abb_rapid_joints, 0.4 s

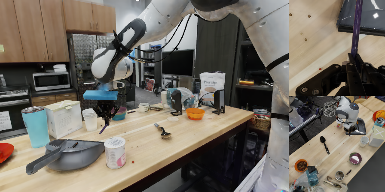R joints 20 28 1 -103 -1 133 66, 613 246 90, 1 2 -100, 70 72 2, 9. Camera -27 520 385, 76 -60 -24, -63 -78 -2
MoveAbsJ [20.4,27.5,1.3,-103.1,-0.9,133.0,66.1], vmax, fine, tool0;
g_MoveTo 8.7;

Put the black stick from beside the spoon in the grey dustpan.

MoveAbsJ [25.6,33.1,1.3,-95.7,-1.9,129.5,75.0], vmax, fine, tool0;
g_MoveTo 0.0;
